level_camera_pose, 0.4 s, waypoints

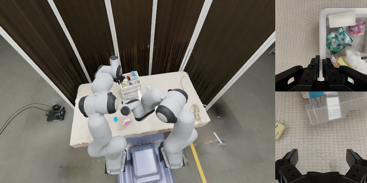R -124 1161 569, -3 88 46, 100 2 4, 80. L -207 1020 803, -1 100 0, 94 1 33, 5. Camera 1248, -2 83 56, 100 2 0
R469790392497588546600502504080 L448755451499600500594501533005

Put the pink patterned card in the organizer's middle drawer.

R468792381517594530587500451080 L448755451499600500595501533000
